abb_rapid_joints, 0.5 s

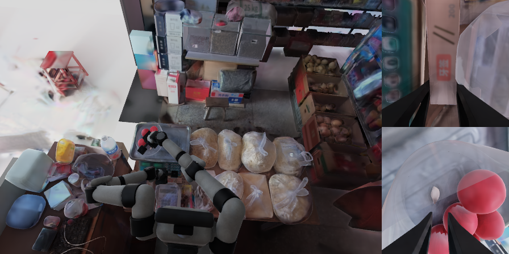R joints -45 -36 -40 -32 -73 -11 -67, 509 264 155, 19 18 -97, 48 84 25, 20. L joints -30 65 -66 -121 2 39 -36, 315 154 30, 3 -26 -97, -100 -10 0, 34. Camera -113 -14 1318, 55 3 -83, 8 -100 2
T_ROB_R: MoveAbsJ [-45.2,-35.9,-39.8,-32.2,-73.5,-10.5,-67.1], vmax, fine, tool0;
T_ROB_R: g_MoveTo 20.2;
T_ROB_L: MoveAbsJ [-30.1,64.7,-66.3,-121.0,1.6,39.0,-35.8], vmax, fine, tool0;
T_ROB_L: g_MoveTo 33.7;

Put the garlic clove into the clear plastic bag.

T_ROB_R: MoveAbsJ [-59.3,-11.2,-59.8,-68.6,-39.6,4.3,-77.6], vmax, fine, tool0;
T_ROB_R: g_MoveTo 25.7;
T_ROB_L: g_MoveTo 27.9;
